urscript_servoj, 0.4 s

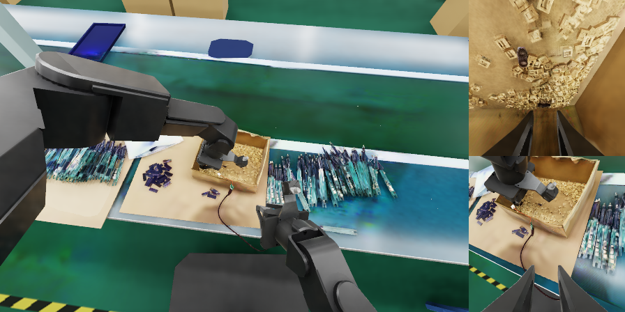R joints 22 12 35 -121 -12 -23 43, 352 -44 130, 64 37 -67, 25 -93 -28, 25. L joints 63 -11 -115 61 55 -33 -71, 521 124 33, 0 42 -91, -98 16 8, 25. Torso joints 27. Base. Camera 218 27 620, 49 0 -87, 2 -100 0
servoj([0.3834, 0.2149, 0.6161, -2.1037, -0.2136, -0.3941, 0.7588]) # right
rq_move(190) # right
servoj([1.1051, -0.1973, -2.0145, 1.0706, 0.9616, -0.5707, -1.2365]) # left
rq_move(191) # left
set_torso([0.027])
set_base([0.000, 0.000, 0.0000])

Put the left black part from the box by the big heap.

rq_move(187) # right
servoj([1.0974, -0.1917, -2.0175, 1.0563, 0.9529, -0.5700, -1.2247]) # left
rq_move(189) # left
set_base([0.000, 0.000, 0.0003])
